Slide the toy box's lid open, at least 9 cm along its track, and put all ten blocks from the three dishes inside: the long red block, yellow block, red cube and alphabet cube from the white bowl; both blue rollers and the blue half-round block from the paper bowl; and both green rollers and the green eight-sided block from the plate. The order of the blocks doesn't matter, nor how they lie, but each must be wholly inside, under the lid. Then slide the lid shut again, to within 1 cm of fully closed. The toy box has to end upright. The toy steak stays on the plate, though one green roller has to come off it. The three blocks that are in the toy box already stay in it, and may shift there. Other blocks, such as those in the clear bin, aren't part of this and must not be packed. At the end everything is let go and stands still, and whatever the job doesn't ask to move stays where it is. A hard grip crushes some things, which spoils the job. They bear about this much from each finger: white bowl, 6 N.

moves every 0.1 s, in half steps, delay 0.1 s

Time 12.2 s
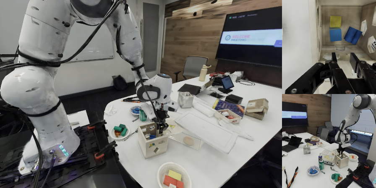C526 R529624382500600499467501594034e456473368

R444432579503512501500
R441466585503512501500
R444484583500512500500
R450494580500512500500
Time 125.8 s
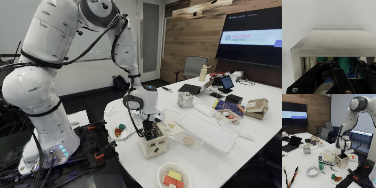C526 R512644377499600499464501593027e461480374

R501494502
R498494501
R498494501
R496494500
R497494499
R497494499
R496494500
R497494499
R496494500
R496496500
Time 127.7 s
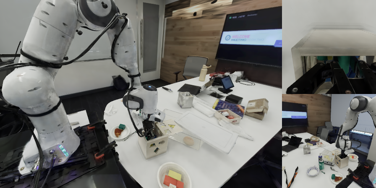C526 R512643377499600499464500593028e461479374

R501500502500500500508
hold
hold
hold
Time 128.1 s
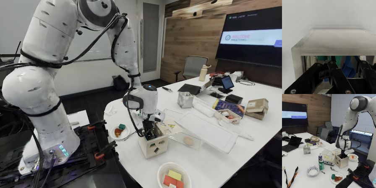C526 R512643377499600499464500593035e460479374

hold
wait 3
R498456501
R497412499
R491374501
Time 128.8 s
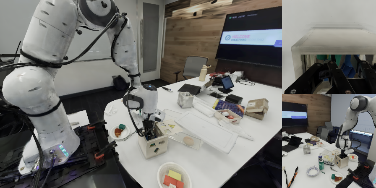C526 R512640377499600499463501593035e457476373

R481350504
R459372517501492502500
R442402524501482502500
R426442536501470502500
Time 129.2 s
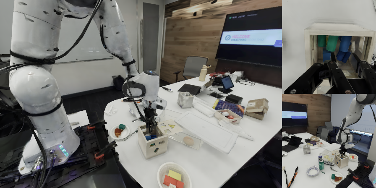C526 R511621381500600500458500591035e444466370

R418472543498462501500
R418490550498456501500
R421496555497452499500
R448498537499464498500
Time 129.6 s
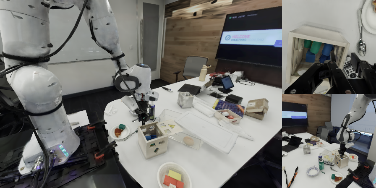C526 R499618389498600500441499581035e436461367

R451500540500462496500
R452502542500458496500
R464502530500466496500
R459508538500464496500
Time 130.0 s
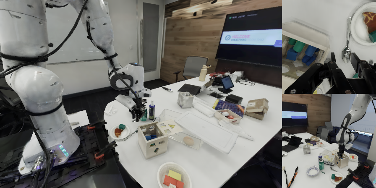C526 R491619396497600500427498568035e434460367

R453512543501458495500
R446522550501458495500
R440530556501462495500
R446534550500470496500
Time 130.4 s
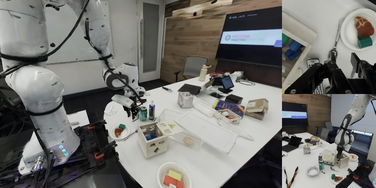C526 R482620403498600500415498553035e432460369

R449546548500474496500
R453558546500476496500
R454564545500476496500
R469556534498482497500
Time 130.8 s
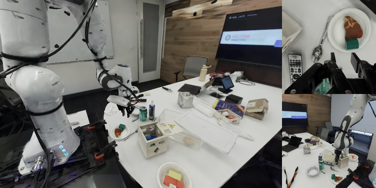C526 R473625411499600501409498541035e432462374

R478552529498486497500
R487546529499488498500
R489542529501488497500
R489540529501490497500
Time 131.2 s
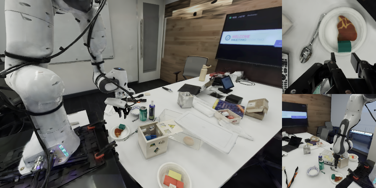C526 R467630414498600499406499534035e433465380

R492536526501492497500
R496534521501494497500
R498530520501494497500
R499528519501494497500
